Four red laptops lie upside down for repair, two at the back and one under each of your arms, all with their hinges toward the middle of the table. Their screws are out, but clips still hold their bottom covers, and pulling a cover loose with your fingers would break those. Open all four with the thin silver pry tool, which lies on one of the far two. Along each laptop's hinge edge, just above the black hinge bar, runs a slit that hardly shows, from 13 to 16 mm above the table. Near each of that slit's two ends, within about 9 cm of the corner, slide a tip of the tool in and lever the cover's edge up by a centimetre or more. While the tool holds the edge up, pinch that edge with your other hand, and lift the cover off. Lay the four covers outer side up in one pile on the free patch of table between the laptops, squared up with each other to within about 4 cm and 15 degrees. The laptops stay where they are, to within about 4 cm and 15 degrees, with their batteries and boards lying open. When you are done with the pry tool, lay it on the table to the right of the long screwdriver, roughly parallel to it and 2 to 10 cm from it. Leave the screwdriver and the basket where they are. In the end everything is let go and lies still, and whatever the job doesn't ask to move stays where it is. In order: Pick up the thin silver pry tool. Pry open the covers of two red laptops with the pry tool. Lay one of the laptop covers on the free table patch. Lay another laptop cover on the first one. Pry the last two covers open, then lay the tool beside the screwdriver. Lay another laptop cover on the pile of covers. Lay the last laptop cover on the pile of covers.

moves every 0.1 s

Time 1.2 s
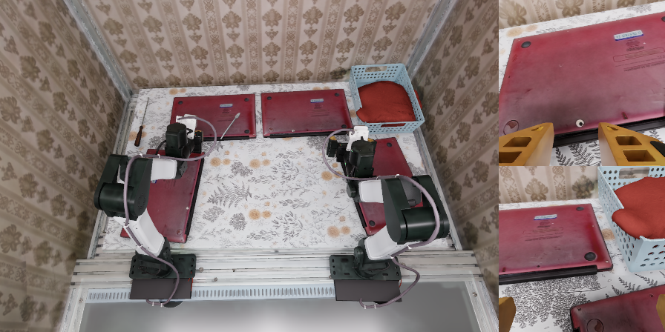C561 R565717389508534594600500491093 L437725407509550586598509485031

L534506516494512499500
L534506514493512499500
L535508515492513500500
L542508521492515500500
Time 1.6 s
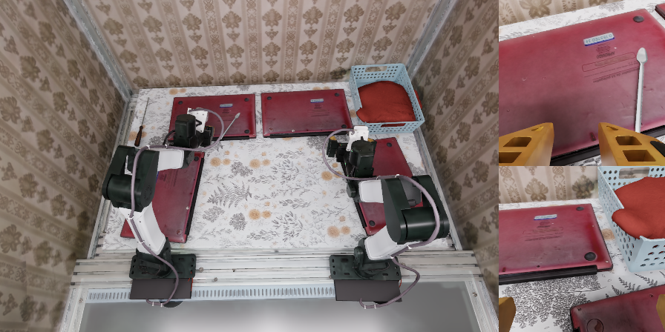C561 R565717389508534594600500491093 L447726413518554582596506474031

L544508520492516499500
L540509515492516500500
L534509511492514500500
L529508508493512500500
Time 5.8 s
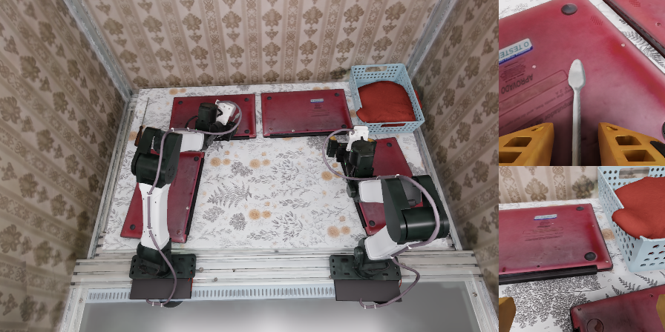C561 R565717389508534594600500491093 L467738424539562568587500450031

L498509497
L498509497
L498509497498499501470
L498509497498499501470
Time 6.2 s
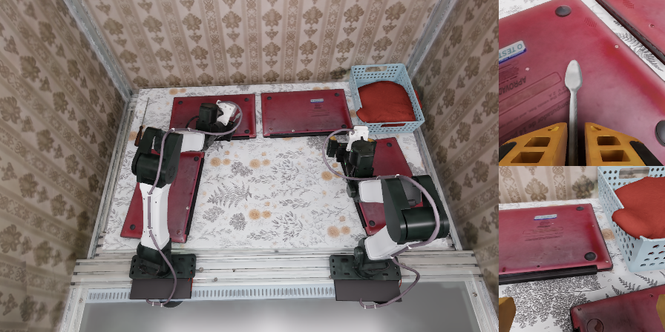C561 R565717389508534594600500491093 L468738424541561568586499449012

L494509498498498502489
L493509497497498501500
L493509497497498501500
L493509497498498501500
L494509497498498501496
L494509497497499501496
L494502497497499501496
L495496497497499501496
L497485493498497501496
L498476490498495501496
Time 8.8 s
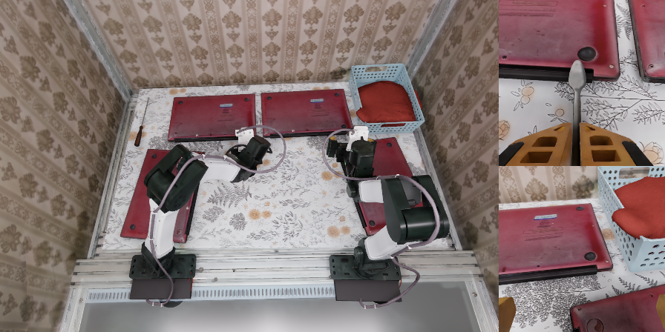C561 R565717389508534594600500491093 L484736395493560580600500509005

L492493494503489499496
L493494495503491500496
L494495496503492500496
L494494498503493500496
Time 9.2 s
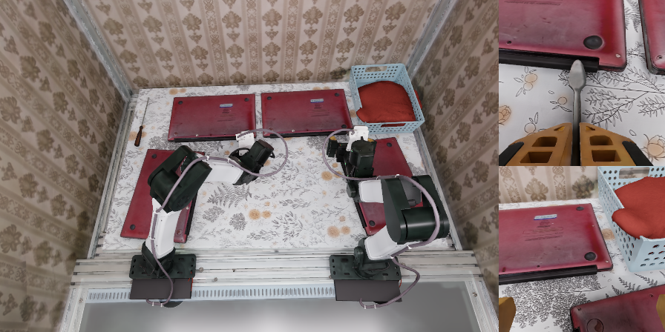C561 R565717389508534594600500491093 L484738393489560579599500514005

L494492500503494499496
L494489501503495499496
L495487502503495499496
L495486502503496499496
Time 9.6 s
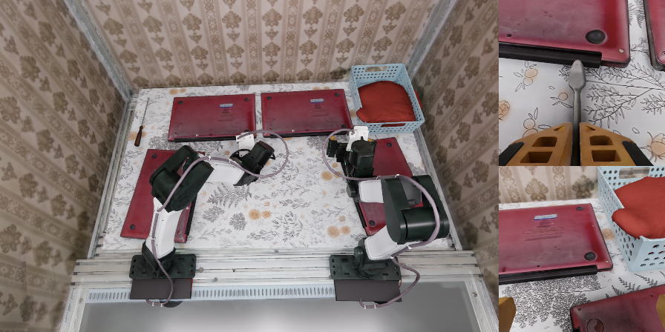C561 R565717389508534594600500491093 L483739393488560579599500515005

L495486502503496500496
L495486502503496500496
L496487502503496500496
L498487502503497499496
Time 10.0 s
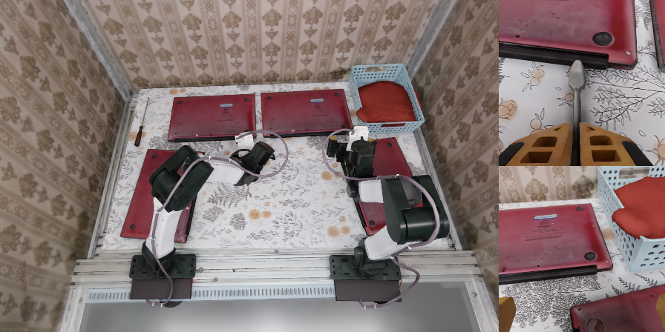C561 R565717389508534594600500491093 L482739393485559579598501518005

L500488502503499499496
L501490501
L502490501
L502491501
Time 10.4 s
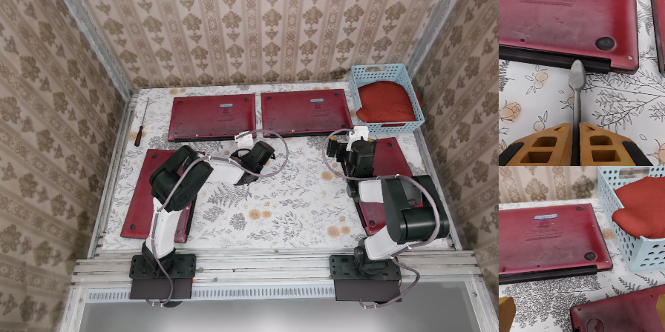C561 R565717389508534594600500491093 L482738393485558580598500519005

L502492501
L501496500
hold
hold
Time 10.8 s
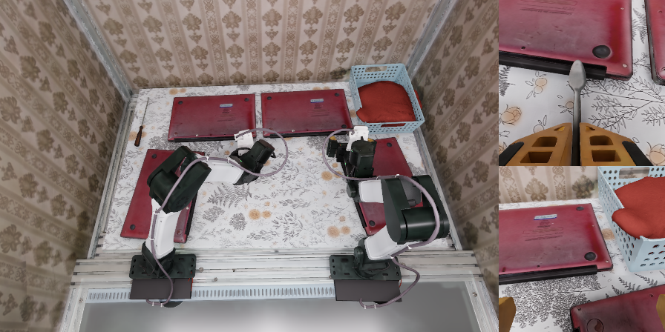C561 R565717389508534594600500491093 L482736394485557581598499519005

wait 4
L500502501
L500503503
L501503505501500499496
L501504506
L501504506
L501505505
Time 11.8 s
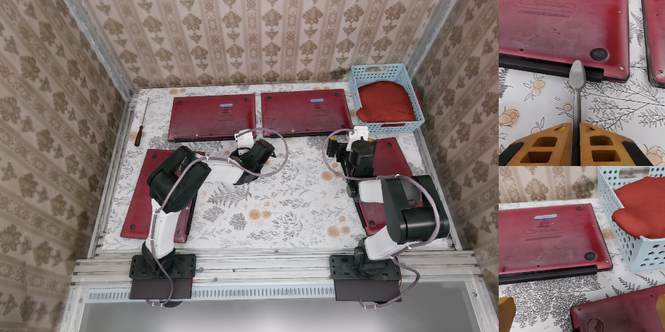C561 R565717389508534594600500491093 L483736394486557581598498518005

L501506504
L500506504
L500506504
L500506503
L501507503
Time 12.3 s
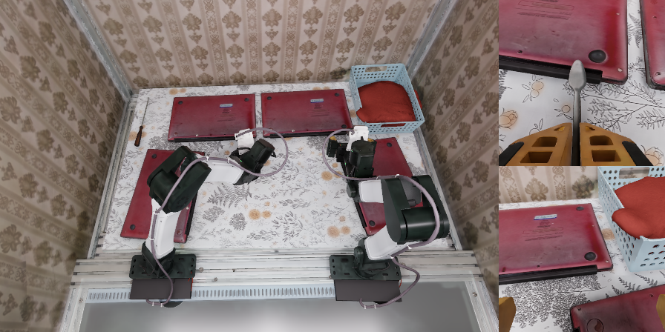C561 R565717389508534594600500491093 L483735394486556582598497518005

L500507502
L500507502
L500506501
L500503501
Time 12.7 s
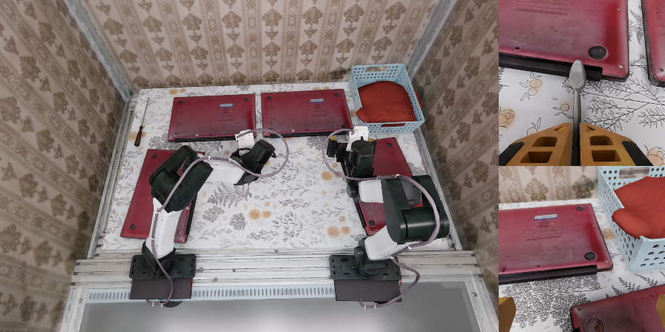C561 R565717389508534594600500491093 L483737394486556581598498518005

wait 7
L500502500
L499503501
L499506501499500501496
L499507502
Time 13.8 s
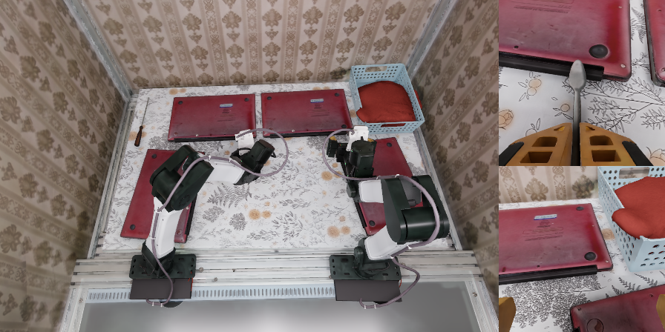C561 R565717389508534594600500491093 L483738395486557581598498518005

L499508501499500502496
L499507501
L499506500499500502496
L499504500
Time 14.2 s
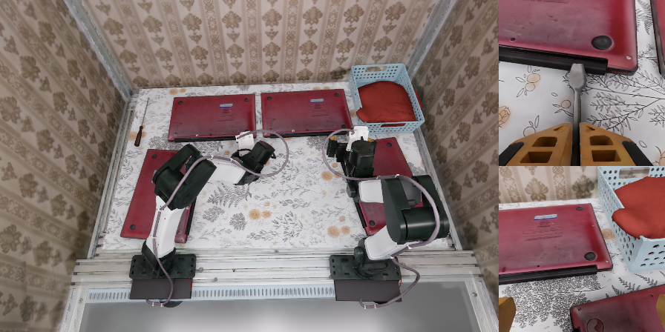C561 R565717389508534594600500491093 L483740395485558580598500518005

L500502500
L499502500
L499502500
L499502499
L499502499500500501522
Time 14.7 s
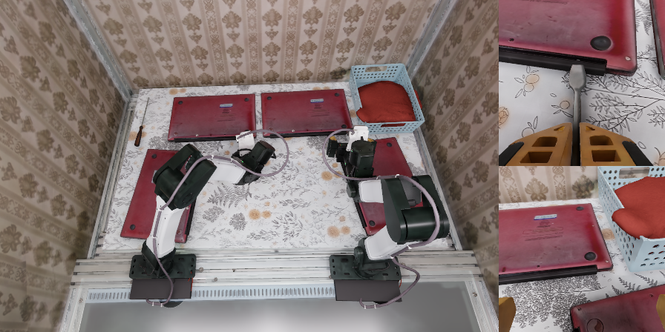C561 R565717389508534594600500491093 L483741395485558580598500518007

L499502499500500501522
L499502499500500501516
hold
hold
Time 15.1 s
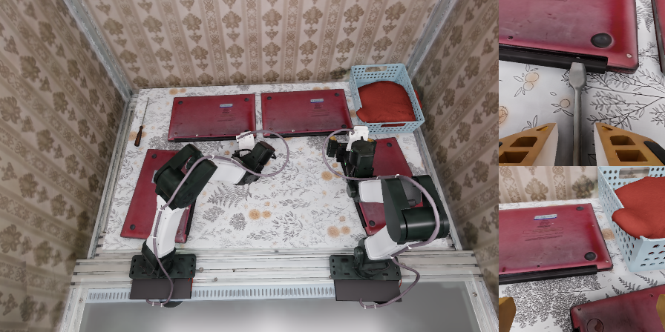C561 R565717389508534594600500491093 L483741395485558580598501518025

hold
R486502500499499500460 L499491500
R472504500498497500460 L499483499
R460506501496497500460 L497473499499500501507
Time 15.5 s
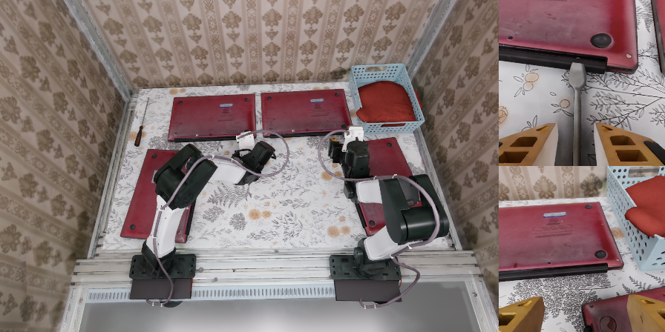C561 R559718388504535594600500495049 L483741395485558580598501518027

R458507502496498500472 L496463498499500501507
R461504504496500500481 L495453499
R462501505497501500495 L490447498499500502500
R463501505497502500500 L484449495497501504500
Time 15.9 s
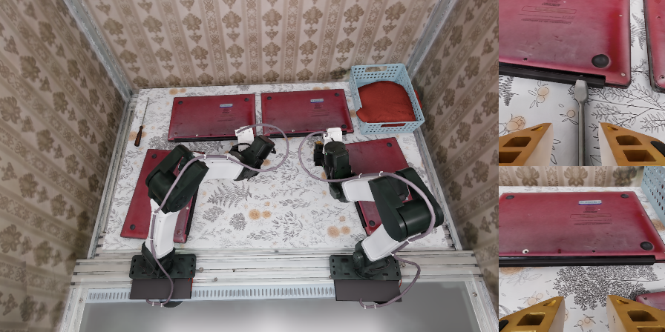C561 R544720388498540592600499503026 L482732395484558580598502518032

R462502505497502500500 L479453492495501506500
R477502504497503500500 L483466491495501505500
R477502503497503500500 L478473489494502507500
R474503503497503500500 L472478486492503509500
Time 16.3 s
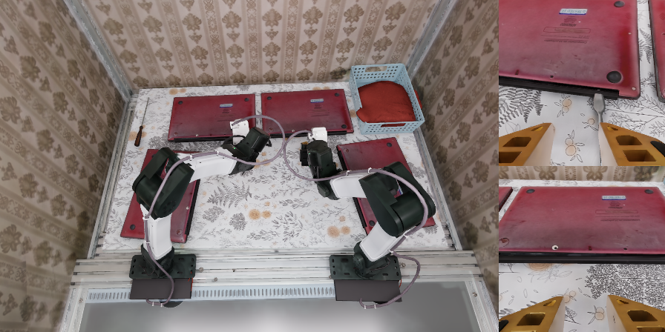C561 R533722388496543590600499505026 L477723394481560578598509517032

R462504504497501500500 L465477483490503511500
R471502503 L471481484492503509500
R474502503497502500500 L468487481490504510500
R473502503497502500500 L464494477488504512500
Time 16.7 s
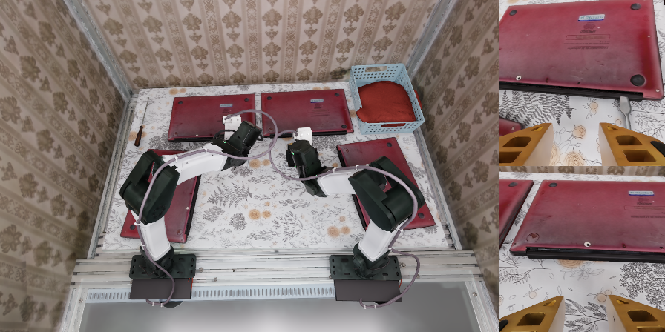C561 R522723388493545589600499508026 L468718393477562575597517515032

R462504503496501499500 L456497474486504514500
R471504501497501499500 L465495478489503511500
R473505501497501499500 L466494478489504511500
R473505502496502499500 L464494477489505512500
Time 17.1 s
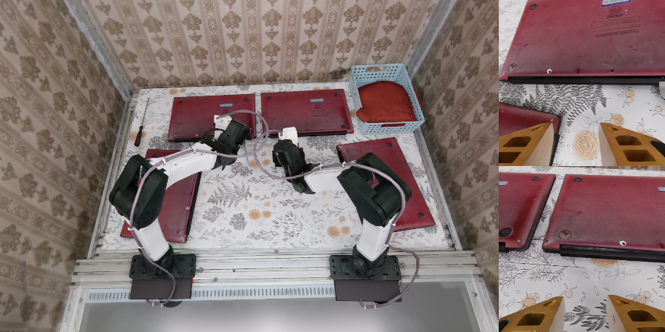C561 R511724388490548587599500512026 L458716389471566570595529512032

R463505503496501499500 L457495474487505514500
R471503501497501499500 L466495478489504511500
R473505500497501499500 L467494478489504511500
R473508501496501498500 L465495476488505512500
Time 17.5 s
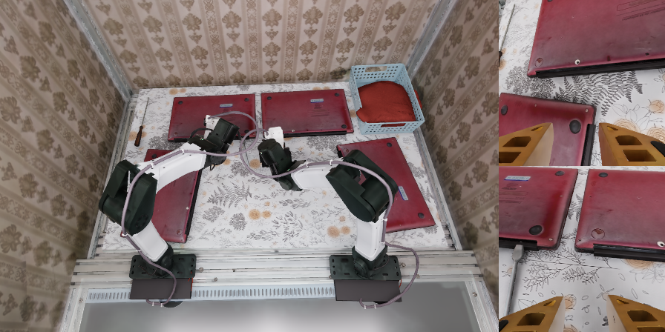C561 R500725388487551585599500515026 L448715386466567565591540506032

R463508502496500498500 L457495473487504513500
R458508501496499498500 L452493472486504514500
R461510500496500498500 L452493471485505515500
R468511500496501498500 L456495472485505515500
